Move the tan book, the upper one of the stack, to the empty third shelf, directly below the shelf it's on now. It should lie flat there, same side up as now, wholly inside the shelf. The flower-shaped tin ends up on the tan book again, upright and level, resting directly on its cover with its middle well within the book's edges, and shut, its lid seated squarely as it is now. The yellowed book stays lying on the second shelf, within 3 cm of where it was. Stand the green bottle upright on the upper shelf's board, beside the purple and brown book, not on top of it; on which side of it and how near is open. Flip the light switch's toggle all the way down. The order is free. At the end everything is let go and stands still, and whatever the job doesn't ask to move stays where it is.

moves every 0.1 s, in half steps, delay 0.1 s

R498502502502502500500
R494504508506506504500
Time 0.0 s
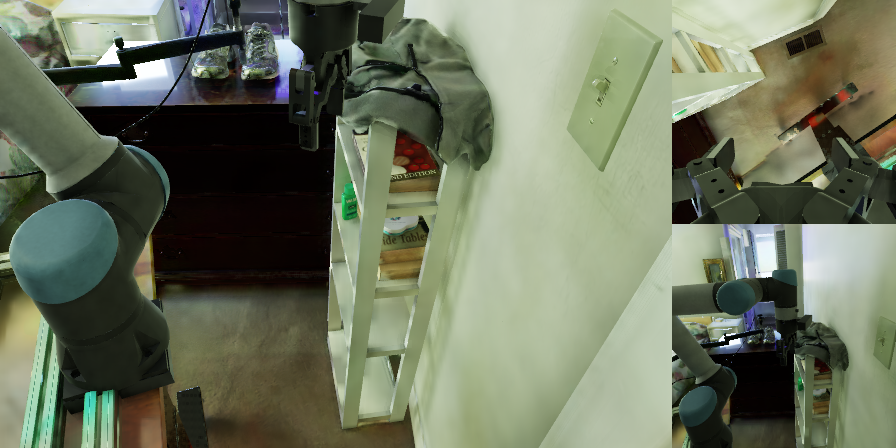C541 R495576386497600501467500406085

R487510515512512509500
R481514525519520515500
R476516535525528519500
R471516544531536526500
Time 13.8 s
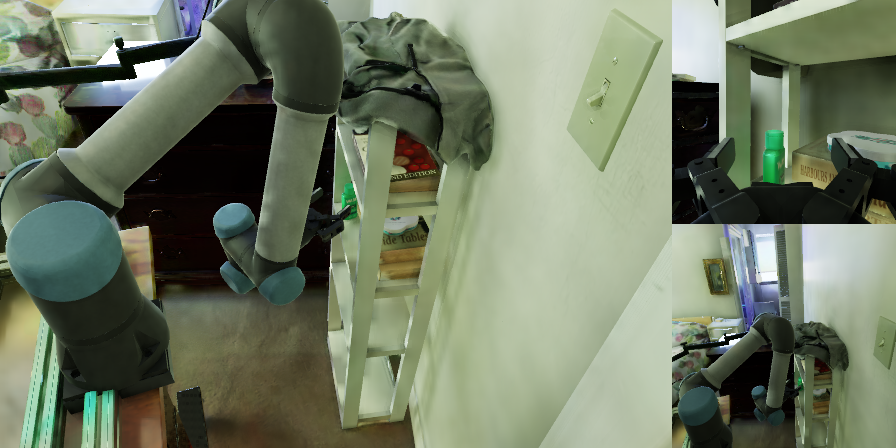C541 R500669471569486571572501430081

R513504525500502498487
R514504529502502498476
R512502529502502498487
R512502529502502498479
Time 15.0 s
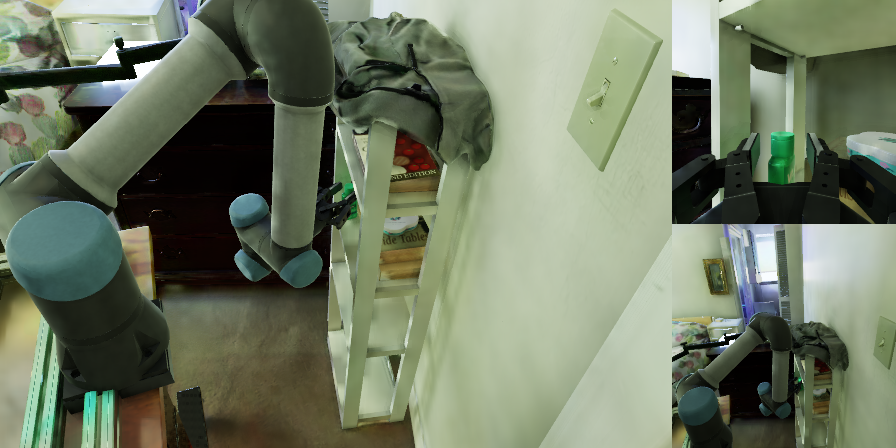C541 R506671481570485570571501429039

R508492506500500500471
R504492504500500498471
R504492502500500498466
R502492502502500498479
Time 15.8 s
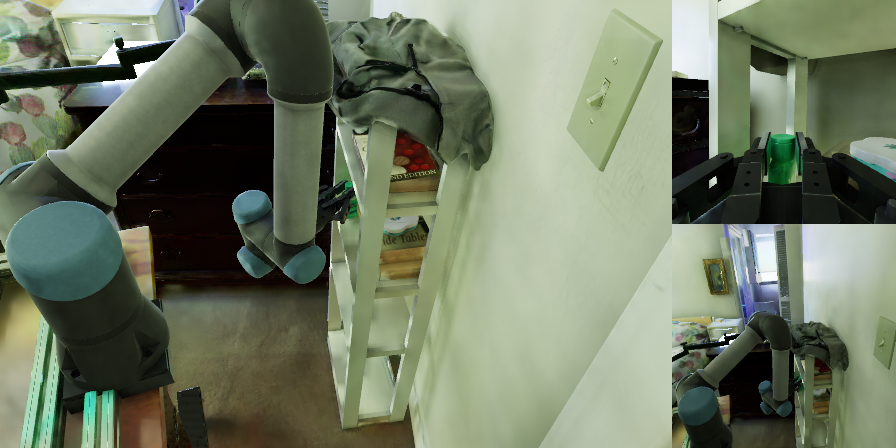C541 R507669483570485570571500429022

R500472500
R500468500
R502472500
R500478500
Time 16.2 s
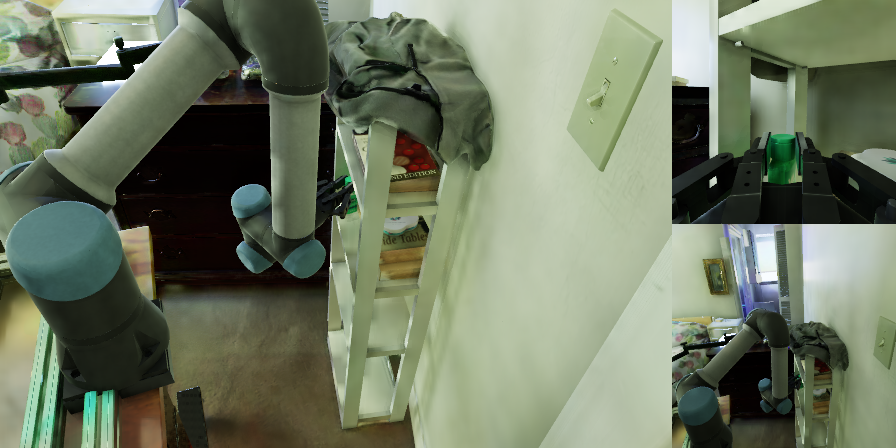C541 R507665483570485570571500429022

R500488500
R500494500
hold
hold
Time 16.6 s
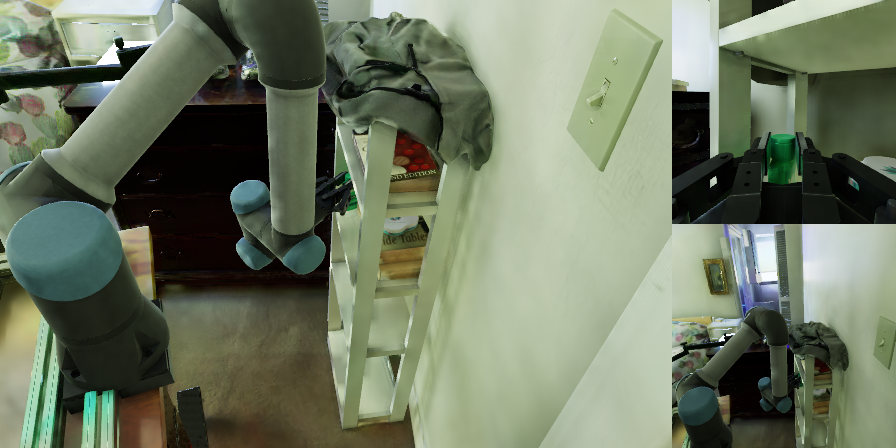C541 R507663483570485570571500429022

R486478495500504500490
R451426477502510500490
R405370450502518500490
R373342418500524500490
R371358402498524500490
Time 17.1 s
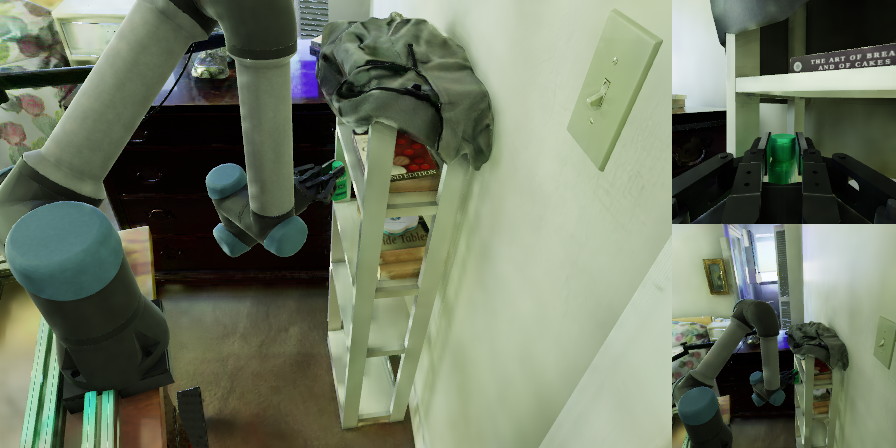C541 R497649477575484564565501424022

R405402416500518500490
R455456455500508500490
R489490489
hold
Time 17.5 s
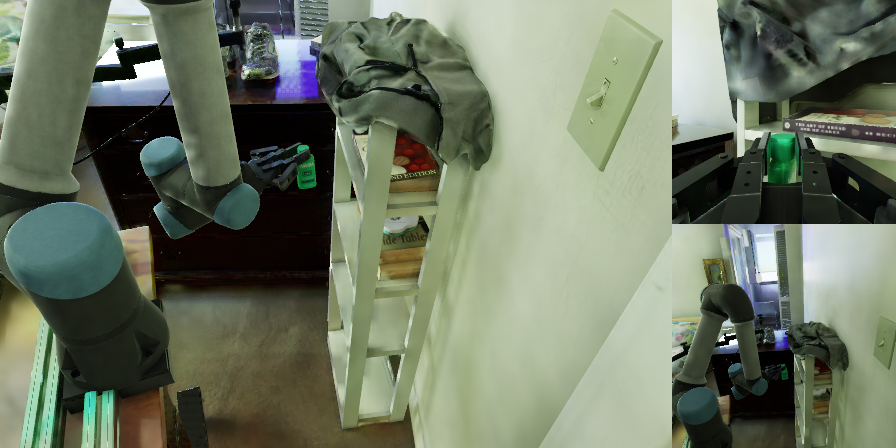C541 R482633465581484557557501418022

hold
hold
R517488483500508500490
R556456437498530500490
R595418375496558500490
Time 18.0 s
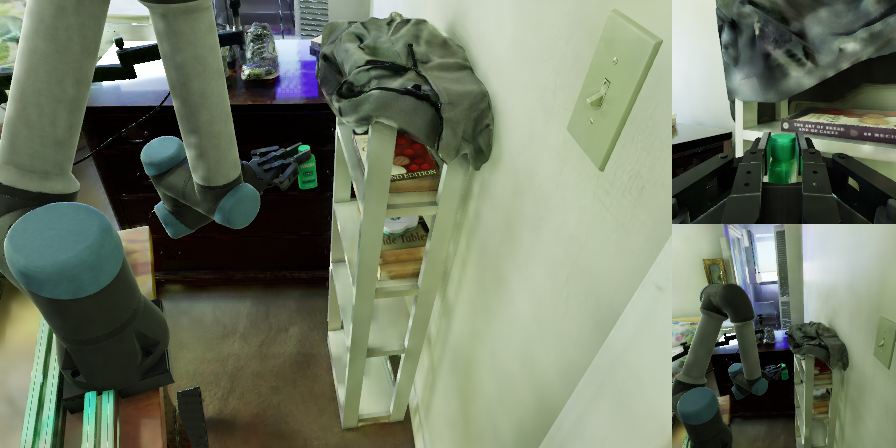C541 R484632463583485554555500416021

R608396328496576500490
R587400321496574502490
R550430363498552502490
R520466431498526502490
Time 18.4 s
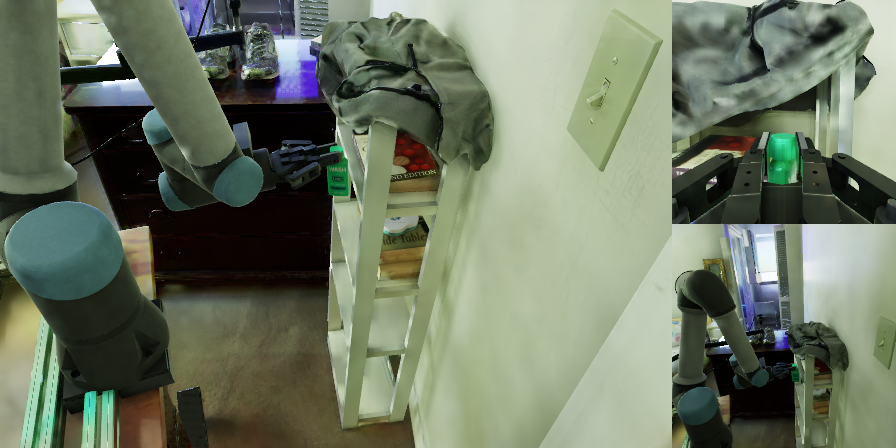C541 R500615435598486517516498401021

R505492480500506500490
R500500498
hold
hold
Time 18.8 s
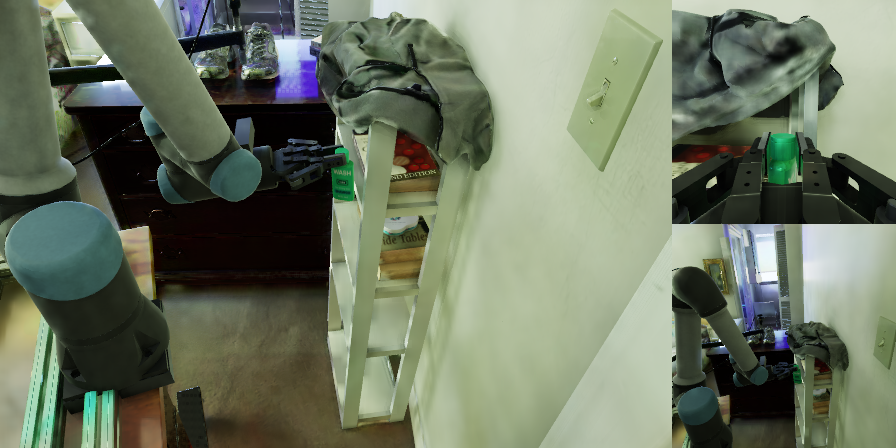C541 R501613430599487510510498401021

hold
R504500502500508500490
R506500502500514500490
R512500505500526500490
R514502505500532500490
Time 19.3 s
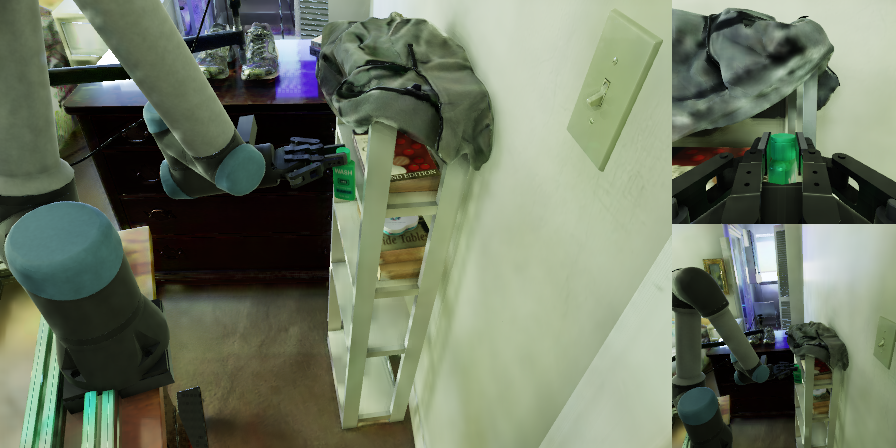C541 R502612430599486504504498400021

R516502509500538500490
R514502509500536500490
R510502507500524502490
R510502507500522502490
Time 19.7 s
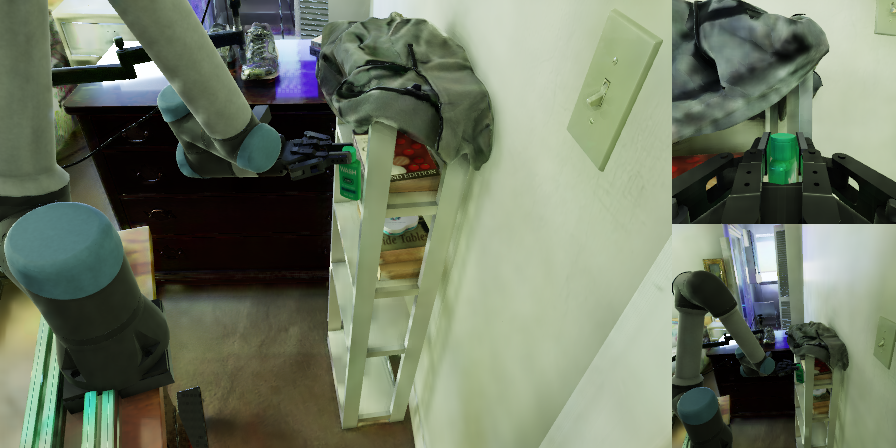C541 R505612431597486482482498402021

R510502505498520500490
R510502507498524500490
R510502505498516500490
R510502507500510500490
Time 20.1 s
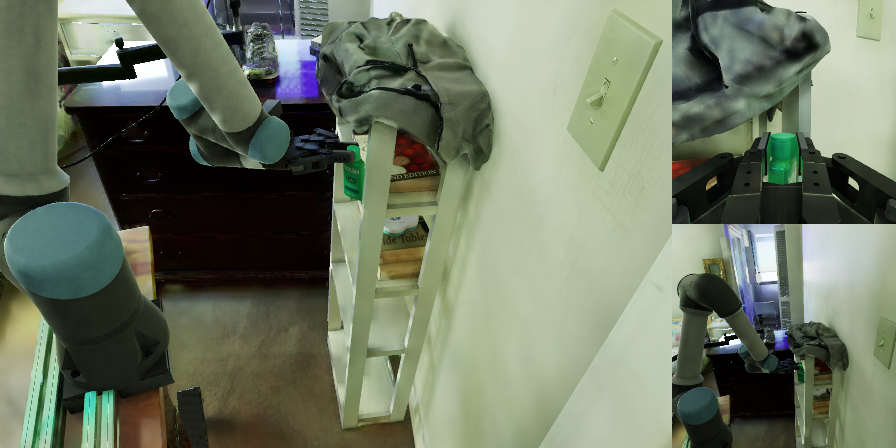C541 R507612431594486470469498405021

R508502504500506500490
R508502504
R508502502500504500490
R508504502
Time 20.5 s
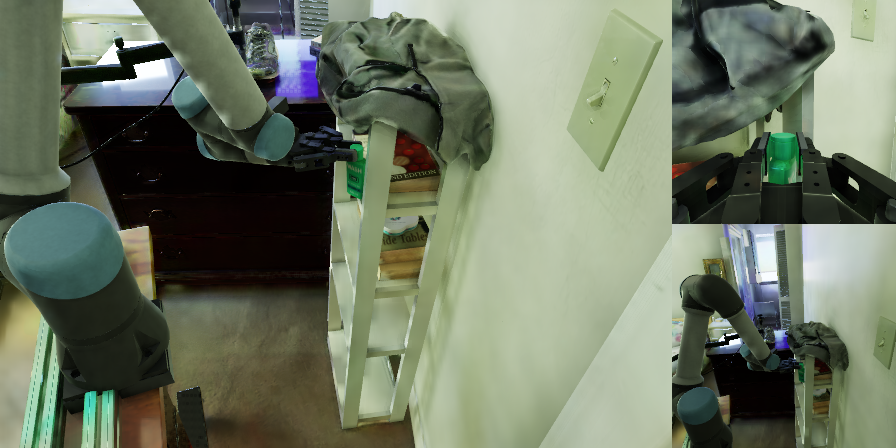C541 R508612432593486466465498406022

R506504502
R506504502
R508504502
R508504500
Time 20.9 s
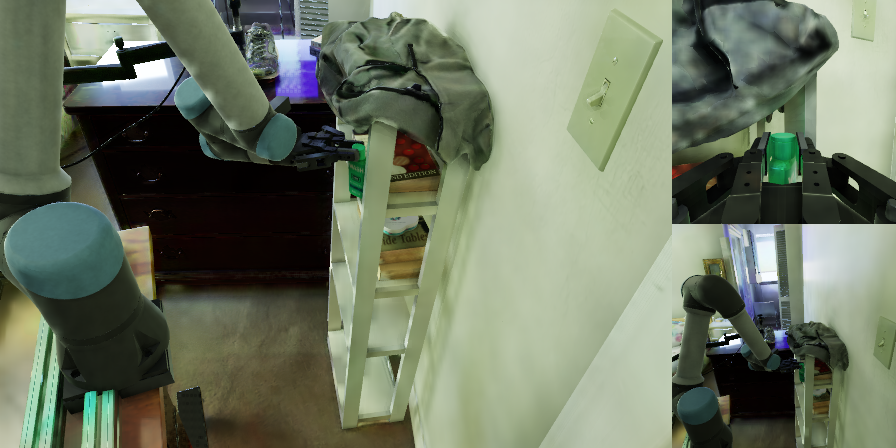C541 R509612432593486465464498407022

R508504500
R506504500
R508504502
R508502502
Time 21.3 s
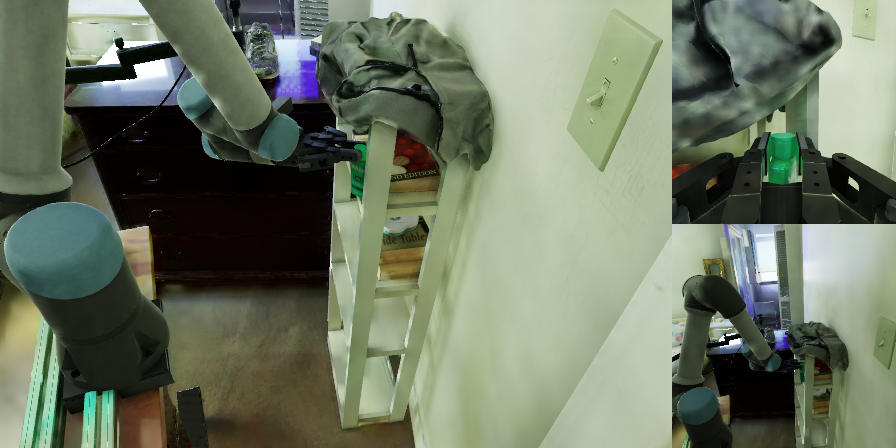C541 R510612432593486465464498407022

R508504500
R506506500
R506506500
R504504500
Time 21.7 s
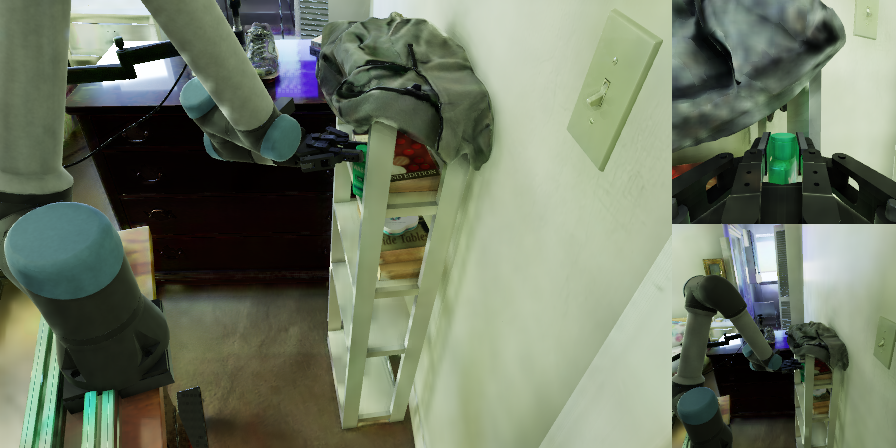C541 R511613433593486465464498407022

hold
R502504500500502500514
R502504500500502500510
R500502500500502502510
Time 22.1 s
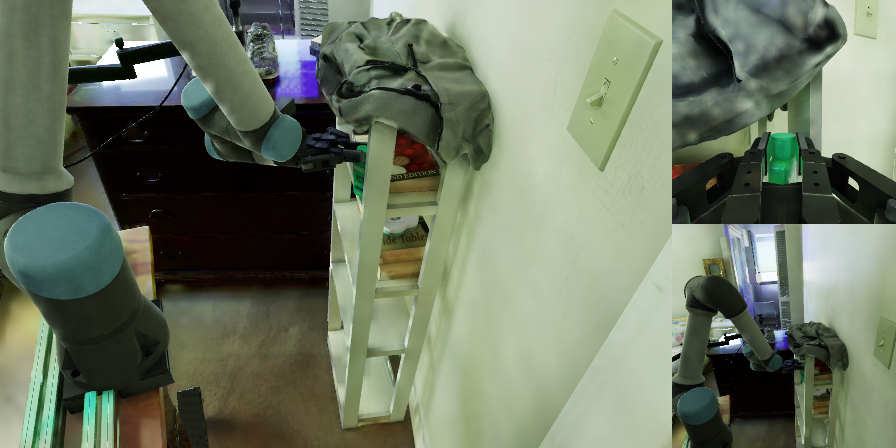C541 R511613433592486465464498407025

hold
hold
hold
hold
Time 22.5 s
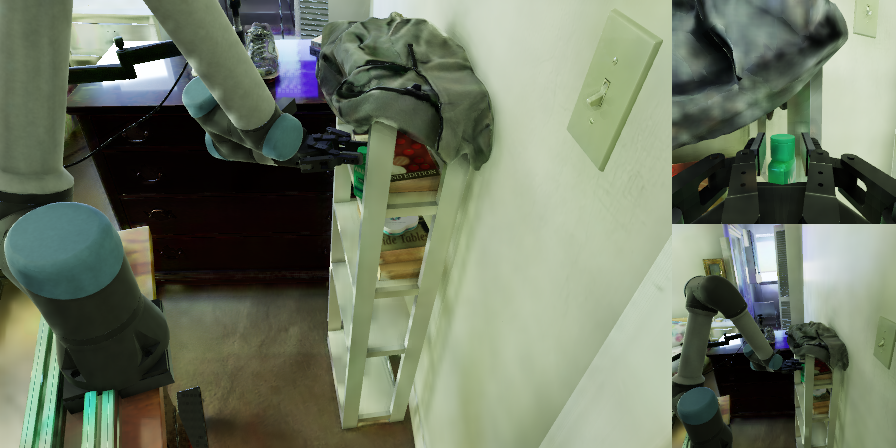C541 R511613433592487464464498407032

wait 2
R498506504
R487524509506500504500
R471548518510502509500
R453566523515506513500
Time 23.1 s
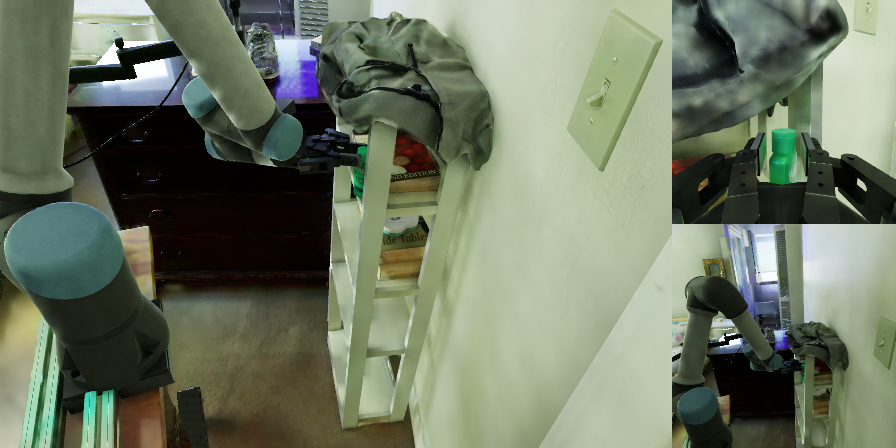C541 R510616433593489464463499407032

R434576524515510513500
R417576521516514509500
R403570516514516505500
R395554510510518501500
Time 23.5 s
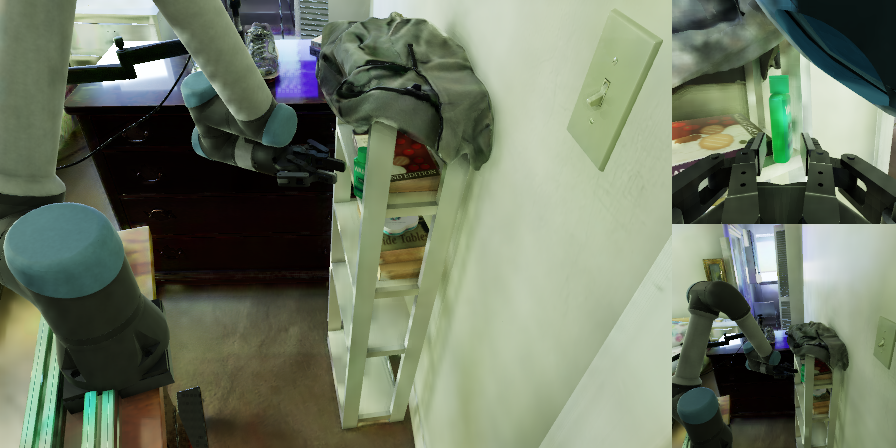C541 R498628437590499457457505410032

R393538506506518494500
R398520504505516488500
R410510501503514486500
R430500502501510486500
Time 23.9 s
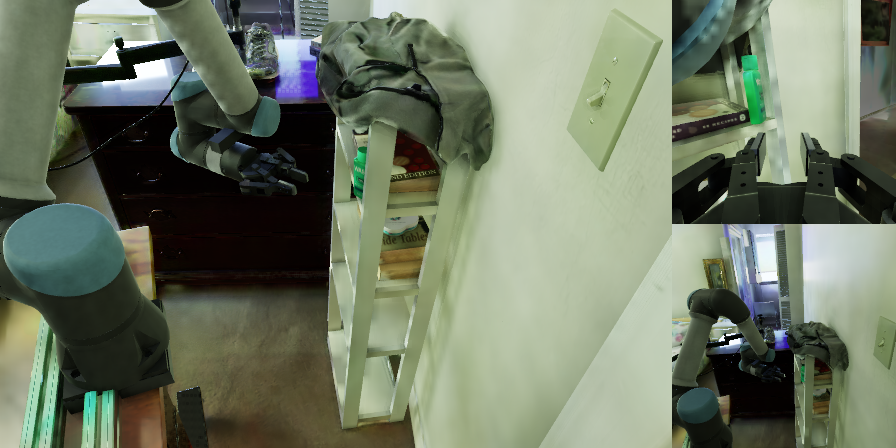C541 R479635438585498447448511415032

R454498501499506490500
R480500501
R494502500
hold
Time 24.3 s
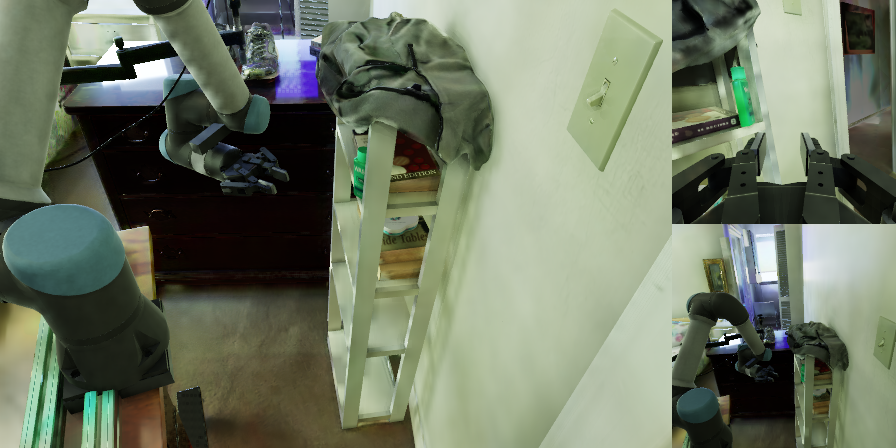C541 R472634439583493444446514417032

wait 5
R504502500502498500500
R514508505506494498500
R527516514514488495500
R543526523523480491500
R555534527531474492500
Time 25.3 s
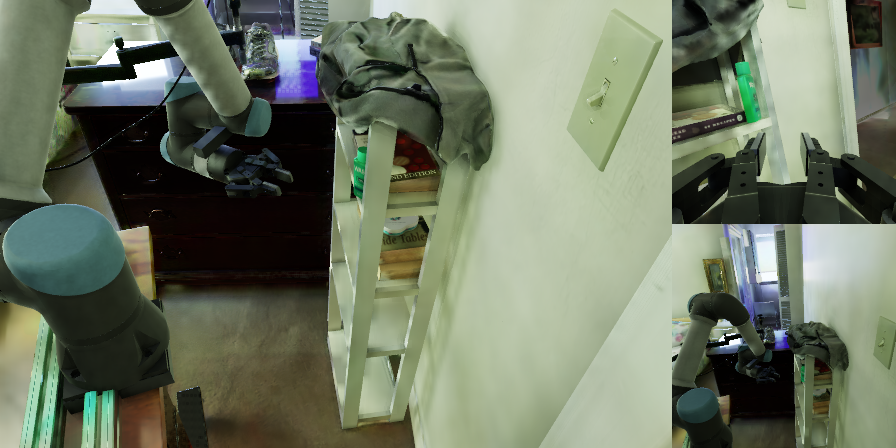C541 R474636440585495448450519415032

R562544534537470492500
R568550538543466492500
R569554546548464493500
R567558548552462497500
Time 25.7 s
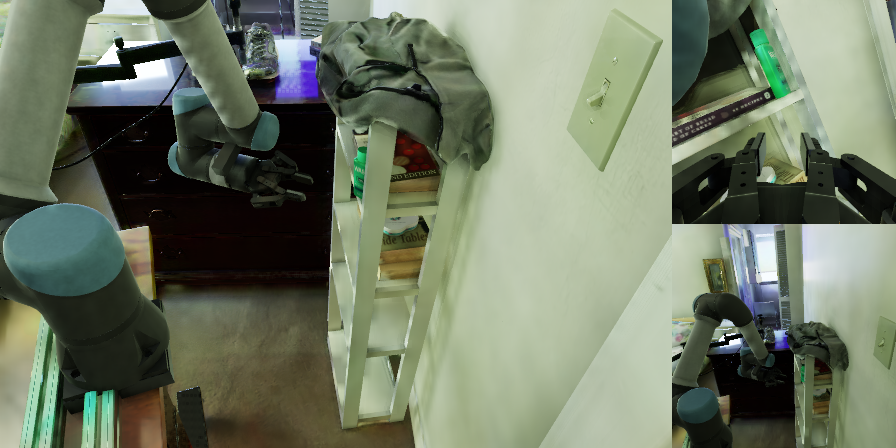C541 R485644447594500466469541415032

R561564554558462501500
R553566553562460506500
R545568555564462510500
R535566552563464514500
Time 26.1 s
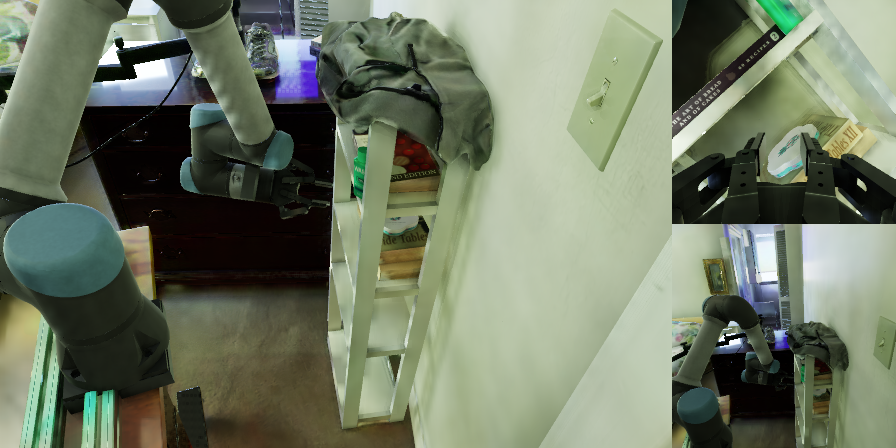C541 R496656457599509492488570430032

R527564552563466518500
R517560547561468522500
R507556545557472523500
R500550538553476525500
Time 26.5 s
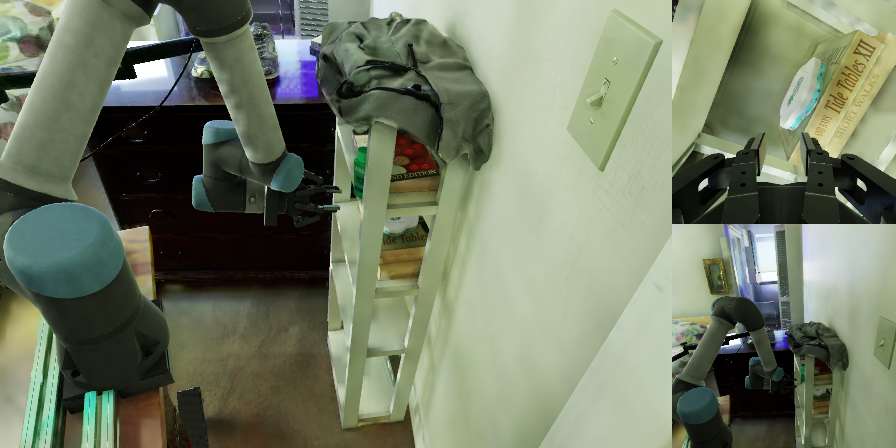C541 R500667467597518518490591460032

R494542534547478525500
R493534526541482524500
R491528520531486520500
R493522514523490515500
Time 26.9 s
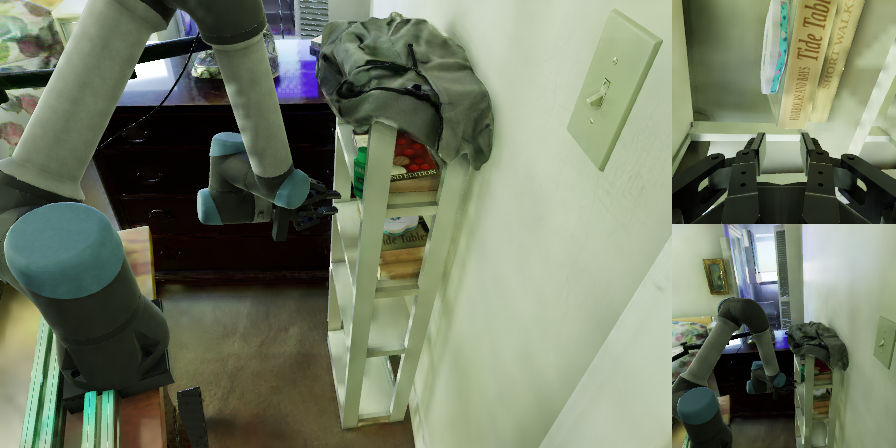C541 R499674473589525537480597485032

R496514508514494509500
R498506502506498504500
hold
R502500496
